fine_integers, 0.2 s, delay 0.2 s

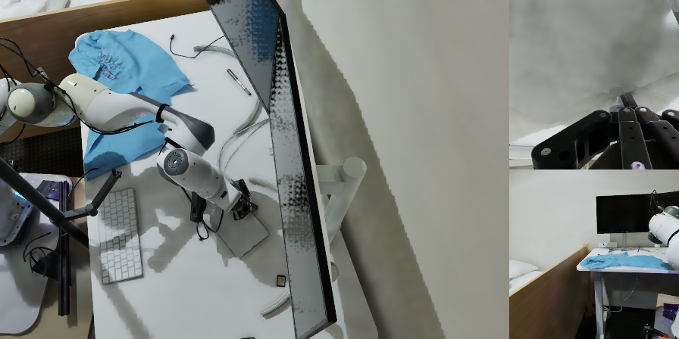R 861 -44 16, 53 3 -85, -5 100 1, 0. Camera 897 -507 1156, -3 46 -89, 100 5 -1
86097,-4391,1629,-631,25805,273,3

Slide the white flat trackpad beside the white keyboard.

82912,-6217,1336,-811,26546,264,5
